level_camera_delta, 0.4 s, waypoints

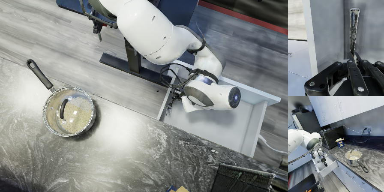R 147 959 233, -42 88 22, 80 47 -36, 7. Camera 823, 0 97 24, 100 0 0

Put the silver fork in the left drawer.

R498522497496498500493
